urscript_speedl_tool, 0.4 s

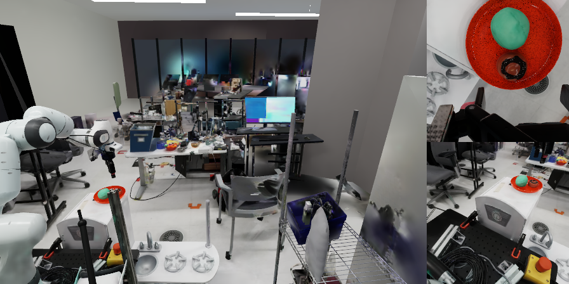R -614 658 1221, 2 100 1, -55 0 84, 88. Camera 799, 0 34 94, 100 0 0

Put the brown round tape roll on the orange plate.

speedl(in_tool([-0.001, 0.001, -0.001, 0.00, 0.00, 0.00]), a=5)
rq_move(0)
